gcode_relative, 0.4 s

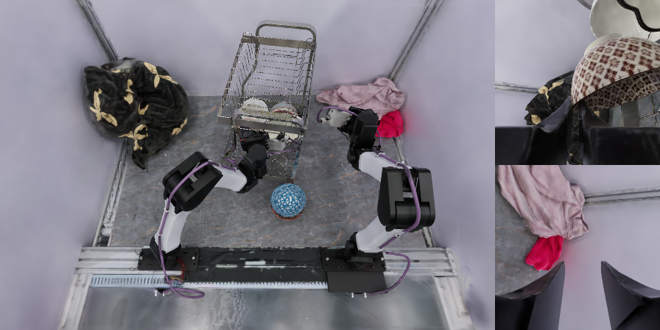R 472 -385 181, 94 -21 -26, 20 -27 94, 40. L 436 52 162, 100 8 0, 2 -20 -98, 5. Camera -168 16 955, 49 3 -87, 1 -100 -3

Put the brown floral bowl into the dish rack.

T1 G91 G1 X0.0 Y0.0 Z0.0 A0.0 B0.0 C0.0 S39.8
T2 G91 G1 X1.5 Y0.7 Z-25.7 A0.1 B-0.2 C0.0 S0.0
